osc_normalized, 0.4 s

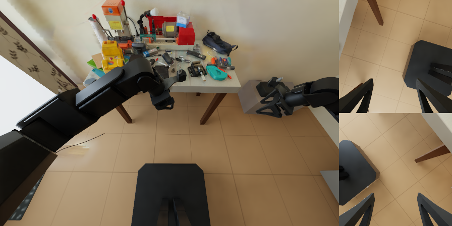R 477 -386 198, 26 33 -91, 79 -62 0, 63. L 477 27 234, 12 -40 -91, -96 -29 0, 66. Base. Camera 216 25 594, 49 -1 -87, 0 -100 1

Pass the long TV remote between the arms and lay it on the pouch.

[0.000, 0.000, 0.000, 0.000, 0.000, 0.000, -0.29, 0.000, 0.000, 0.000, 0.000, 0.000, 0.000, -0.32, 0.129, 0.007, 0.008]
